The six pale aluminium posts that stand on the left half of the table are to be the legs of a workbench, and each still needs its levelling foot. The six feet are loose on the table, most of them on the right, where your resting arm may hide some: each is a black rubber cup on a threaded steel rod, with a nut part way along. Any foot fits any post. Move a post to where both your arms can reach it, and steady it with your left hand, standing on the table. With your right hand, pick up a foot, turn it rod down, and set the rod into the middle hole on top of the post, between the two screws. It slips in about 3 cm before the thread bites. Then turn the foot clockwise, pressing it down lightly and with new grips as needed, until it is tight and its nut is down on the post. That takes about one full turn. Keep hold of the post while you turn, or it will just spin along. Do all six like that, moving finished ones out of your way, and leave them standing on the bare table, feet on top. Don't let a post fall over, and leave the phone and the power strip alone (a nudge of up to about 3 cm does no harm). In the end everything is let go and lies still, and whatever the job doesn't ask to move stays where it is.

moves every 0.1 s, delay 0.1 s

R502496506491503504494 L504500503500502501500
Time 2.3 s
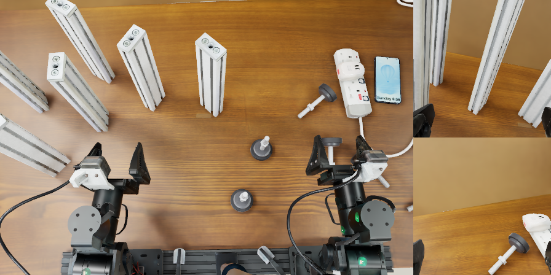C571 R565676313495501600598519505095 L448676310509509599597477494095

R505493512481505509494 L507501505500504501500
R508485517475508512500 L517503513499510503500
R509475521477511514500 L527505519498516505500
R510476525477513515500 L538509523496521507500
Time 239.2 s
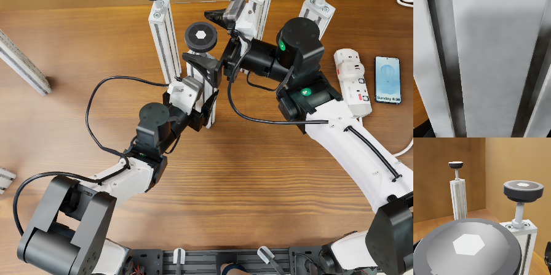C571 R489634350406501535535501594094 L495682347557519580582500442061

R499494474500450501500
R502497478499456501500
R503497480500467501500
R504497483500476500500
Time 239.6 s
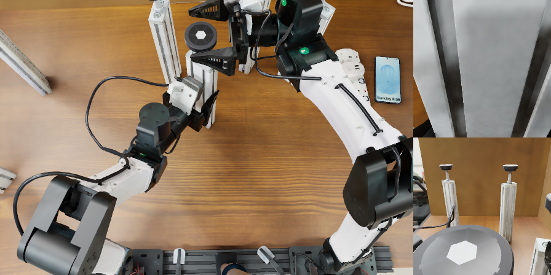C571 R487633348400499492492502600094 L495682347557519580582500442061

R504496486501485500500
R504495489504490501500
R504496492504494502500
R504498495503496502500
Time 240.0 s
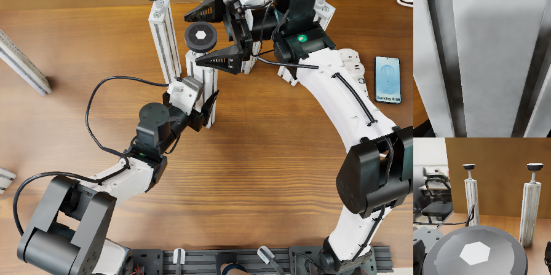C571 R487633346403499478478505597094 L495682347557519580582500442061

R503499496501497501500
R503503497497497500500
R503504498497498499500
R502505498497499499500
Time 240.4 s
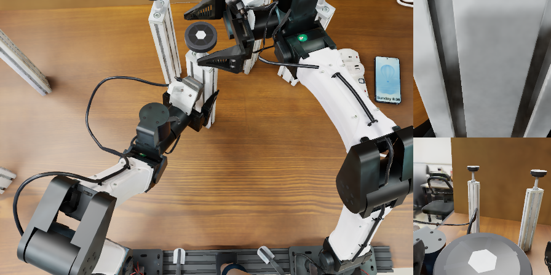C571 R487631345403498475475500597094 L495682347557519580582500442061

R501505499
R500503500
R500502500
hold
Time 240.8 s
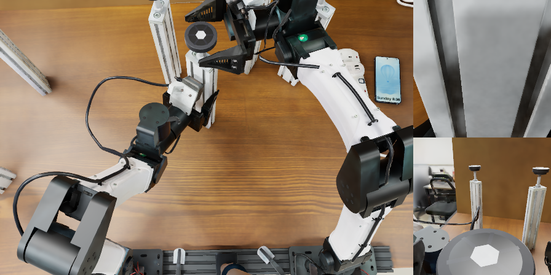C571 R488632345403498474474503597094 L495682347557519580582500442061

hold
hold
hold
hold
R500500500501500500460
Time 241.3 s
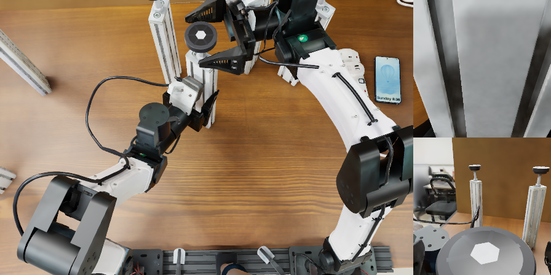C571 R488632345403499474474502597094 L495682347557519580582500442061

R500500500500500500460
R500499500501500500472
R500499500501500500487
R500498500501500500488
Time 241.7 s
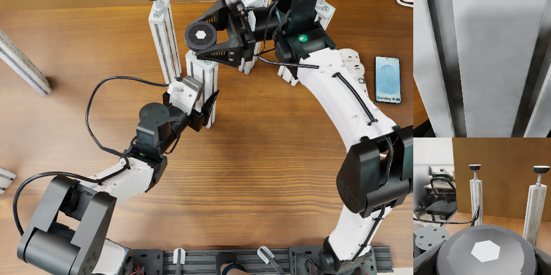C571 R488633344403499474474503597057 L495682347557519580582500442061

R500498501501500501488
R499499506502507501490
R498502510501514500490
R499502514500524500490
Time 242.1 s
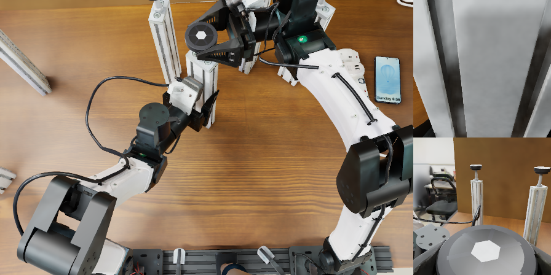C571 R488633344403498476476502597057 L495682347557519580582500442061

R499502518500532500490
R501502519500539500490
R503502520500544500490
R506502521500547500490
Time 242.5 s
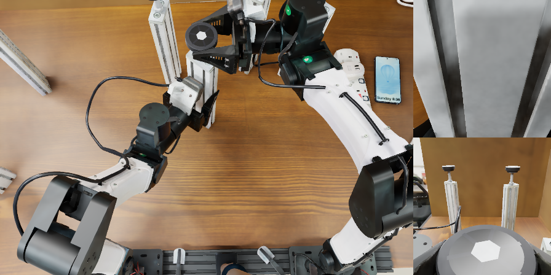C571 R488633346400499507507502600057 L495682347557519580582501442061

R509502522500549500490
R512502521500550499490
R515502520500550499490
R514502516501548499490
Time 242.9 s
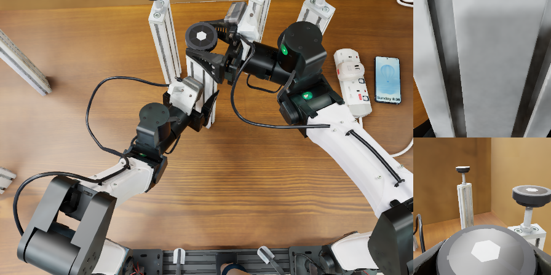C571 R489633347412499548548503588057 L495682347557519580582500442061

R513502512501546499490
R514502510501541499490
R514502509501536498490
R515502507501532498490
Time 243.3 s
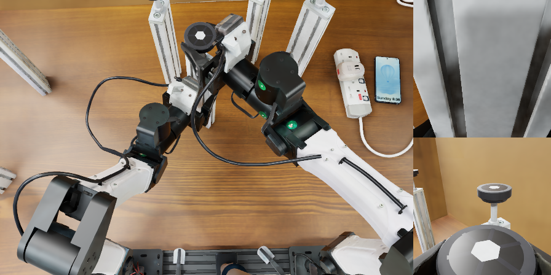C571 R490633349436499577577503564057 L495681347556519580582500443061

R515502506501530498490
R515502505501529498490
R514502504501529498490
R500500500500500500490
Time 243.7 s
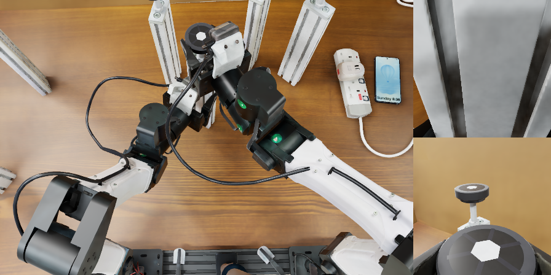C571 R491633349455498590589503545057 L495682347557519580581501442061

R500500500500500500490
R497500498
R499500498
hold
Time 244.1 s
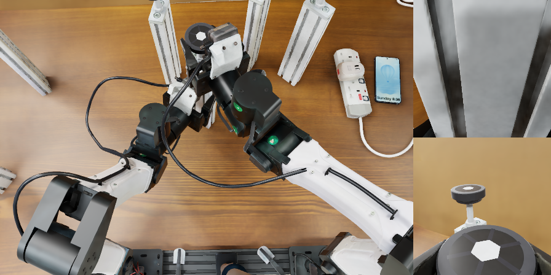C571 R491633349455498589589503545057 L495682347557519580581501442061

R504501501500506500490
R507501502500510500490
R509502503500512500490
R509502503500516500490
R500500500500500500490
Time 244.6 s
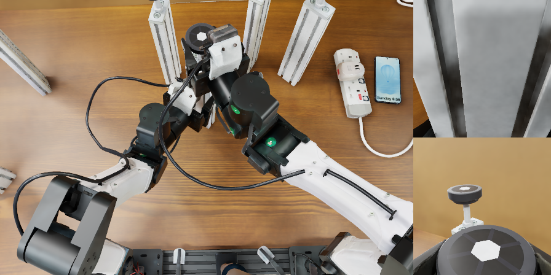C571 R492633349460498592592503540057 L495682347557519580581501441061

R500500500500500500490
hold
R498500499
hold
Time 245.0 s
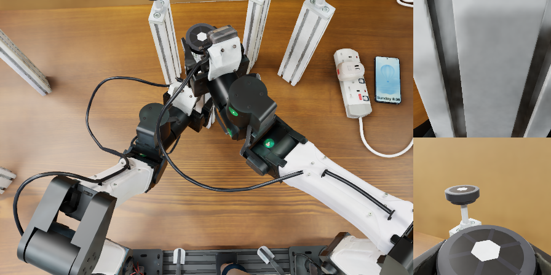C571 R492633349460498592592503540057 L495682347557519580581501441061

R499500499500499500538
R499500499500499500538
R499499499500500500522
hold
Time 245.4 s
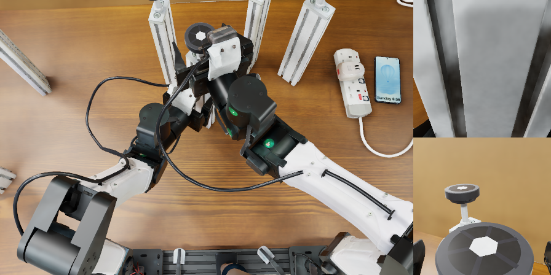C571 R492633349460498592592503540094 L495682347557519580582500442061

hold
hold
R504496489
R509494478
R521491459 L500500501500500500534
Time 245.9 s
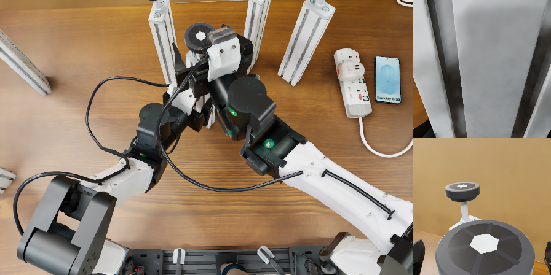C571 R492636347460501591591502540094 L495682347557519580582500442061

R532481446501500502500 L500500501500500500534
R552484450499502501500 L501495501502500500521
R565492461496503500500 L502487501505501500500
R571504473494503498500 L502487501505501500500
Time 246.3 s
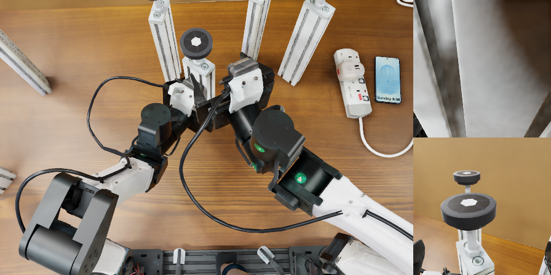C571 R506634330459506591591499541094 L495685347556524580582498443093

R570509480492501499500 L502487501505501500500
R555508483493498500500 L495487492505501500500
R539505485495496501500 L488489483504501500500
R516502489497495502500 L480491468503501500500
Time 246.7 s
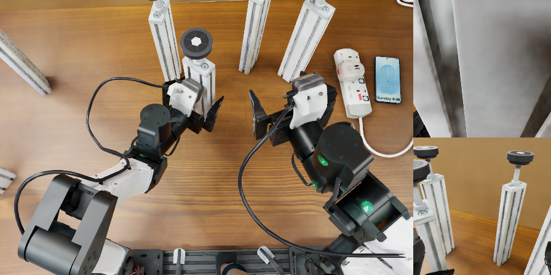C571 R528638326466516593594498535094 L494684346556522580582499443093

R503502493498495502500 L473493460
R497501496499496502500 L470495456
R499500497 L470496455
R500500498 L476498461501503500500
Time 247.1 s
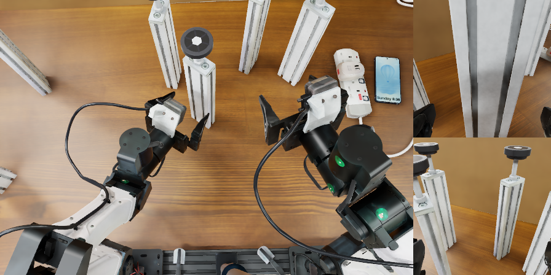C571 R530638324462517591592499538094 L484681333554521582584500445093

L482498466501504500500
L492501479501504500500
L499501488501504500500
L502504495499504501500
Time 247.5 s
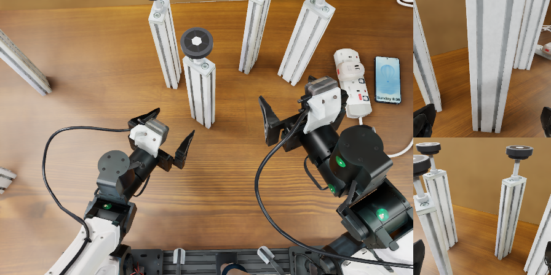C571 R530638324461517591592500539094 L478680324554519582583500445093

L501503497499503501500
L501502497
L501501498
L501501498
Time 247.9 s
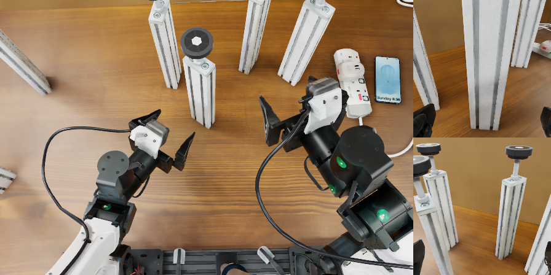C571 R530638323461517591592501539094 L478680323556519581582500443093

hold
hold
hold
hold
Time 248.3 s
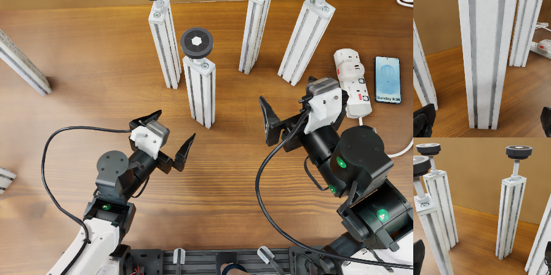C571 R530638323461517591592501539094 L478681323557520580582500442093

hold
hold
hold
hold
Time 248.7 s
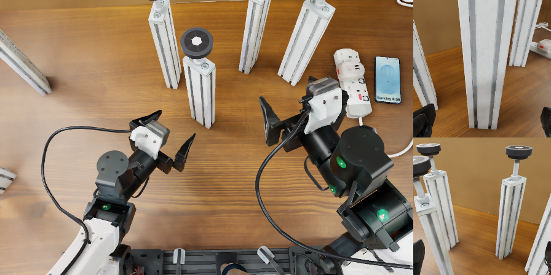C571 R530638323461517591592501539094 L478681323557520580582500442093

hold
hold
hold
hold
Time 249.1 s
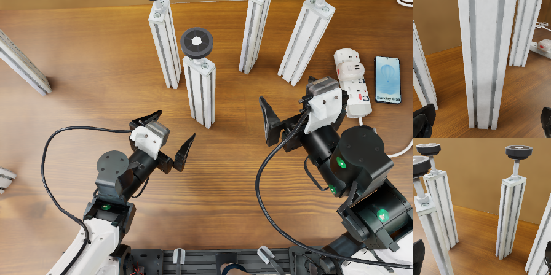C571 R530638323461517591592501539094 L478681323557520580582500442093

hold
hold
hold
hold
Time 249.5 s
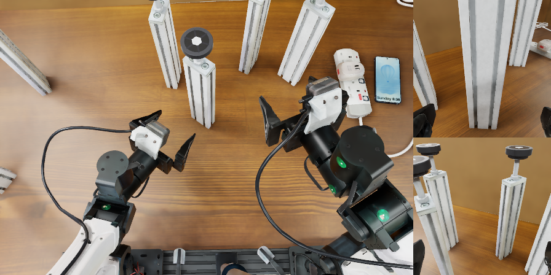C571 R530638323461517591592501539094 L478681323557520580582500442093

done
